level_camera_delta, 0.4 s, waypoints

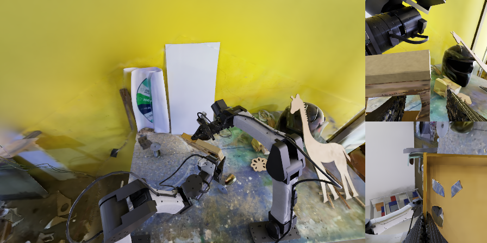R 43 577 428, -87 42 -24, 41 91 9, 3. L 148 575 326, 62 -12 78, 77 -14 -63, 45. Camera 810, -1 73 68, 100 2 0

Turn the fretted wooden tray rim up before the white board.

R500500499499500500497 L485503485500500500500
